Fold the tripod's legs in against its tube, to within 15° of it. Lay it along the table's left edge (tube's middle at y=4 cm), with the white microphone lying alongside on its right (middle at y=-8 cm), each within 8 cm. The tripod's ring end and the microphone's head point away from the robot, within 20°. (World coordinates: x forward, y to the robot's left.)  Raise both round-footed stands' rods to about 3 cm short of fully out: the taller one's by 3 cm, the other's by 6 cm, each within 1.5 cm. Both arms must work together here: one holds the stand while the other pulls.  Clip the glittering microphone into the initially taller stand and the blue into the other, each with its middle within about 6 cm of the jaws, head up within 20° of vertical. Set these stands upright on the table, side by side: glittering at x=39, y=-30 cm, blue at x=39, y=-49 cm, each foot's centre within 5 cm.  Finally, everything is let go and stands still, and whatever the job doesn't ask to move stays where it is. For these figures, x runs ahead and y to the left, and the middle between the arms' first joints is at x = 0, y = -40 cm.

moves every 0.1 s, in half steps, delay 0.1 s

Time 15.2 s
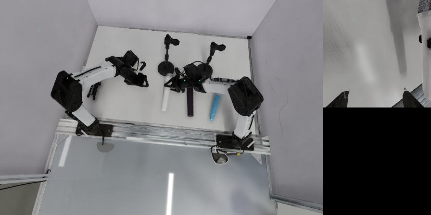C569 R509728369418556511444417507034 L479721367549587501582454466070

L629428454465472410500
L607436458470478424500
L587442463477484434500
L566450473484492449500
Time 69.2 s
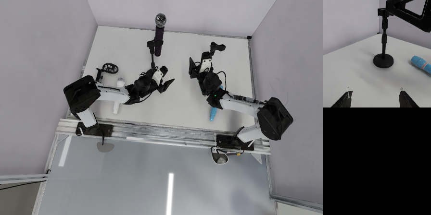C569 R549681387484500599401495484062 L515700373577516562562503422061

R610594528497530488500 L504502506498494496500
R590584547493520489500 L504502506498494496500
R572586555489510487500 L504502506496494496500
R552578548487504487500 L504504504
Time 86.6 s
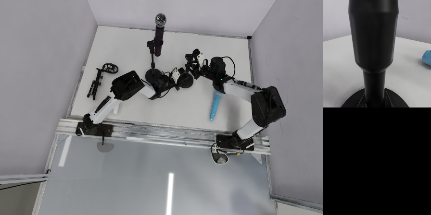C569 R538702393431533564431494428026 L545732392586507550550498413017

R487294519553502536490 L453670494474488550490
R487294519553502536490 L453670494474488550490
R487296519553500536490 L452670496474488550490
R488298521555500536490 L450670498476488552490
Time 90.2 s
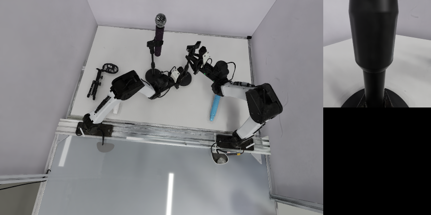C569 R536685395427494568432502427025 L542732395582507556556504417017

R504592502477504482490 L503504488492502497490
R504592504474504480490 L503504488492502497490
R504588504472504480490 L501504490492502497490
R502584506470504480490 L501504490492502497490
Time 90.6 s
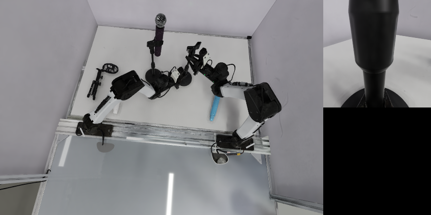C569 R536684394427490568432503427025 L543731395583507556556505417017

R504584506470504480490 L501504490492502497490
R504584506470504480490 L501504490492502497490
R505584508470504480490 L501504492492502497490
R507584508470506480490 L500502496494500498490
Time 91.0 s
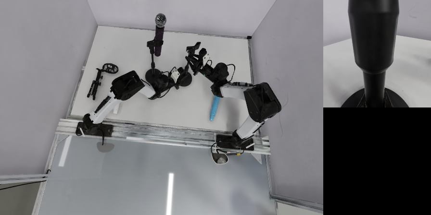C569 R536685394427490567432504427025 L543732394583507556556503417017

R507582510470506480490
R509582509471506482490
R509582509471506482490
R509580509471506482490
R509580509471506482490
R509580509471506482490
R509580509471506482490
R509580509471506482490
R509580509471506482490
R509580509471506482490 L498502502498500500539
R509580509471506482490 L500500502498500500539
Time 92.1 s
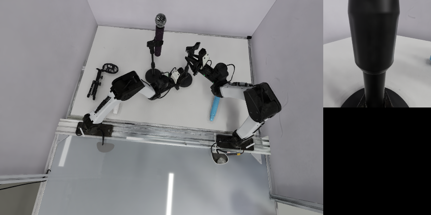C569 R536685393426491567433504426025 L543732393583507555555501417019

R509580509471506482490 L500500500502500500533
R511582513471508482490 L502490500512502501500
R513582513469510482490 L502486502514502501500
R513580513469510482490 L502486502514502503500
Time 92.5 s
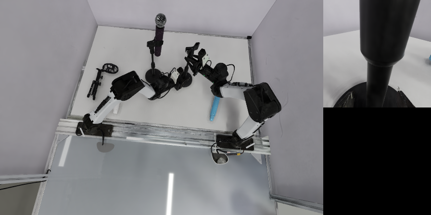C569 R535685393425490566434505425025 L543734393583510555556495417054

R513580513469510482490 L504486500514500501500
R513580513469508482490 L504486500512500501500
R513580513469508482490 L502486502510500499500
R513580513469508482530 L479474492508500495500
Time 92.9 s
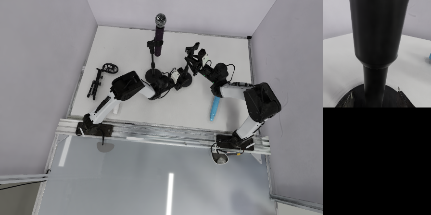C569 R535685393425490566434505425025 L543733393583509555555499416054

R513580513469508482530 L460460477507498491500
R513580513469508482528 L430464457502498496500
R511542515479508494500 L416462450498498500500
R528506496488506499500 L423444460494492506507
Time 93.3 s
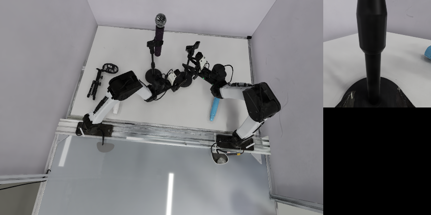C569 R535696392425505566434502425054 L536731389583509555555501416054

R544490474490504501500 L437430469491488513507
R576500450480512500500 L463400483489484515514
R601498436472520498500 L475394490487482519510
R607512435453536492500 L485394489486482521516
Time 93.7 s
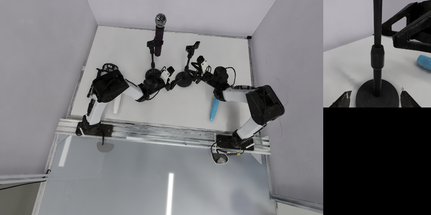C569 R542703387428516567431498427054 L527712384581508557558501418067

R604540442435548485500 L489402491484482523510
R596558446422556482500 L496404496485484519514
R596576442414558481500 L498400498487484515508
R592572441414560481506 L504418504489488513508
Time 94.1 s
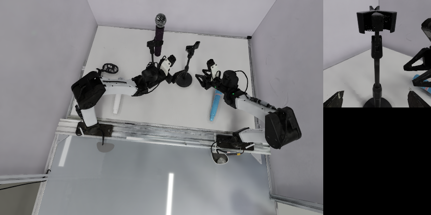C569 R556706377443539572419487443054 L526686382578508562562502421084

R584548443420558482506 L515432507489490511500
R578522448429558483506 L519458513490492507500
R578516448432558483500 L521476516490494505500
R578516446432558483500 L517502511490496505500
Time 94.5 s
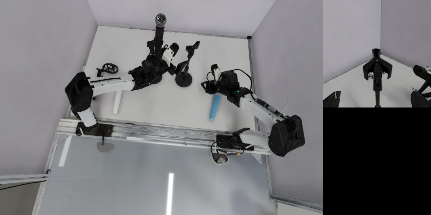C569 R568716369466572561406480471061 L528668383577506564564502423089

R576520446430558483500 L515522509490496507500
R576526450428558482500 L511538507489496509500
R576530452428558482500 L511542507489496509500
R573526456436554481506 L511540507489496509500
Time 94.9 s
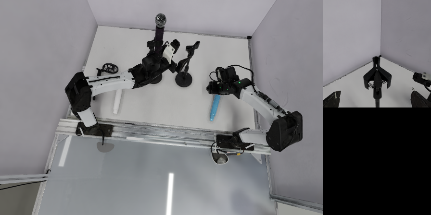C569 R576721361485591538401484499062 L528664384577505564564502423089

R567520463442550482506 L511538507490496507500
R556512474455542483505 L511534507490496507500
R547506486463538487500 L508530503492498505500
R536500497475530490500 L506516502
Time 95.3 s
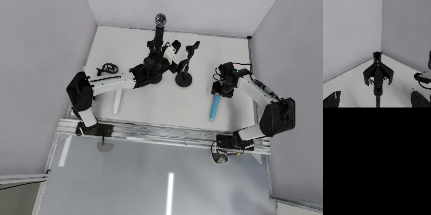C569 R585727356498599510403496522068 L529668384575509565565502424089

R529494506485524491500
R519488509494518494500 L500494500
R513484509500514496500 L500494500
R511482511502512496500 L500496498
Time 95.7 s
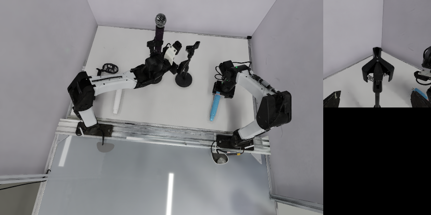C569 R588729355501600500404501529069 L530670385575511565565501424089

R509482511504510496500 L500496498
R509482511504510496500 L500496500
R509482513504510496500 L500496500
R509484511504508498500 L500496500
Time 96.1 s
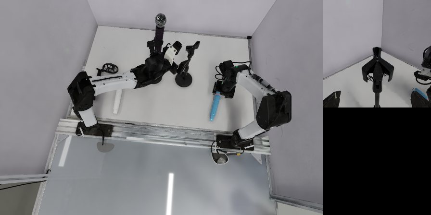C569 R588728355501600500405501531069 L530670384575511565565501424089

R509490507502506498500
R506496500 L500496500
R502498498
hold
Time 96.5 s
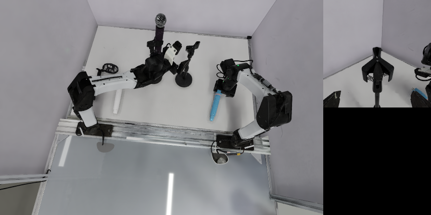C569 R589727356503600501406502534069 L530670384575511565565501424089

hold
hold
hold
hold
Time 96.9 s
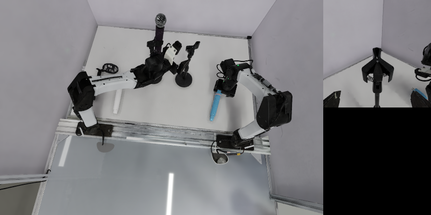C569 R589727356503600501406502534069 L530670384575511565565501424089

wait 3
R495518512506498502500 L515506509500496500500
R494536521510498503500 L527510518500492502500
R493558519510500503500 L544512529498494502496
R499580508 L553518534
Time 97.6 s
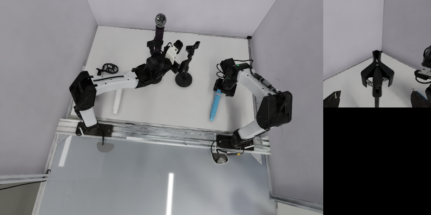C569 R589727358502600504406501534069 L532669386575510566566500425089

R502588496498500500500 L549520538498498504492
R502584496 L543522541496498506494
R501566492496498498500 L531522536496498506494
R505554484494498498500 L522520530496498506500
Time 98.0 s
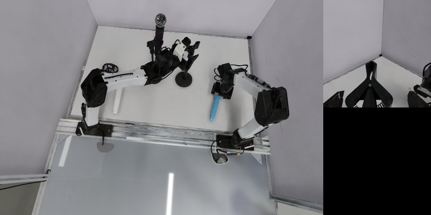C569 R589738358502600503406501534069 L541669390575508566566500425081

R505536484 L510520519496498506500
R505528484 L501520516496498506500
R505522486 L495520512496498506500
R505520486 L495520512496498506500
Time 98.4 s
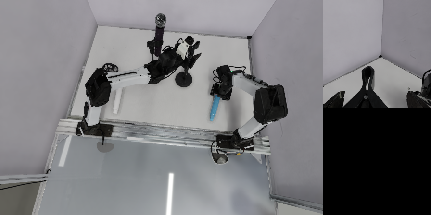C569 R589741358502600502406501534069 L544669392575507566566500425079

R505520484 L495520512496498506500
R505520482 L495520512496498506500
R505518484 L495518512496498506500
R503512490 L495516510496498504500
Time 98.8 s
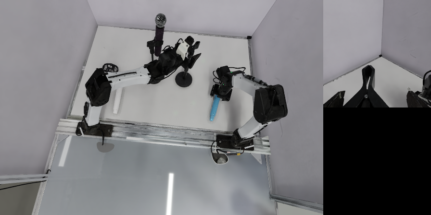C569 R589743357503600501406502534069 L543670392574508566567500425079

R500504500 L498508506
hold
hold
L502496498
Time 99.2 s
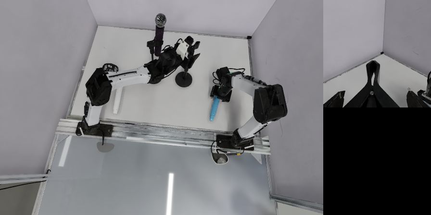C569 R589744356503600500406503533069 L543672394573511567567501426079

hold
hold
R500498500500502500460 L500498498500500500470
R500498500500502500460 L500498498500500500469
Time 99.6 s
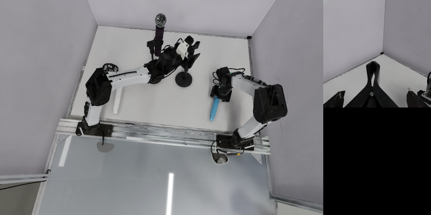C569 R589744356503600500406503533062 L543672394573511567567501426074

R500498500500502500460 L500498498500500500481
R500498500500502500466 L502498498500500500495
R500498500500502500466
R500498500500502500466
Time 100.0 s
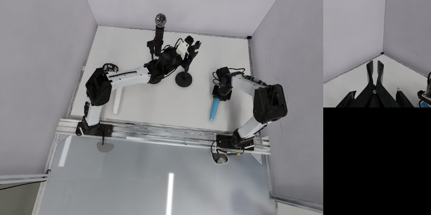C569 R589744356503600500406503533034 L543672394573511567567501426053

L500500498500500500504
hold
hold
hold
